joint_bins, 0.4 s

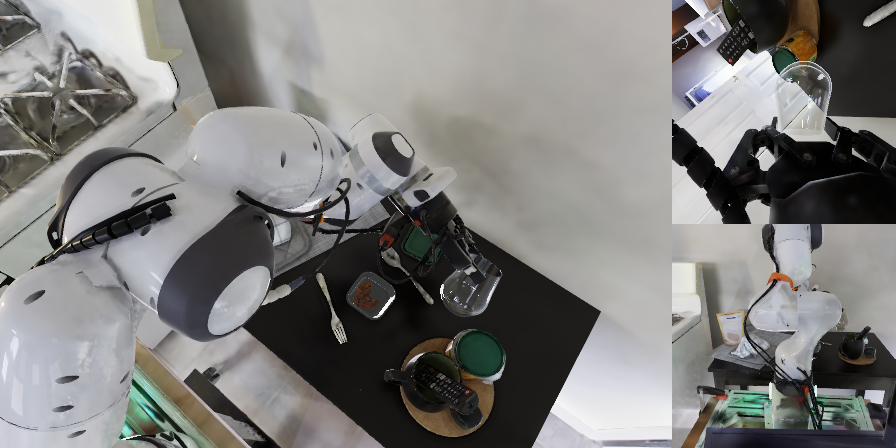R joints 9 38 -11 -99 -64 106 87, 616 -227 169, -11 -91 -39, 71 20 -68, 77. Camera 232 -205 912, 35 29 -89, 64 -77 -1

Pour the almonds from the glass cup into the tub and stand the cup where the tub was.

127 138 122 139 129 134 183 114
